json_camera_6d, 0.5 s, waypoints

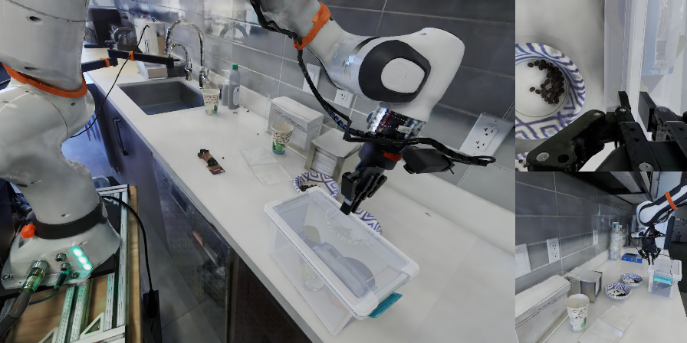R 201 79 551, -29 86 42, -80 2 -60, 17. Camera 514, 9 -82 -56
{"arm": {"position": [0.201, 0.079, 0.551], "rotation": [0.526, 0.509, -0.682, -0.800, 0.025, -0.599], "gripper": 0.017}}

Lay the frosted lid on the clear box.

{"arm": {"position": [0.200, 0.083, 0.553], "rotation": [0.513, 0.514, -0.687, -0.806, 0.013, -0.592], "gripper": 0.000}}
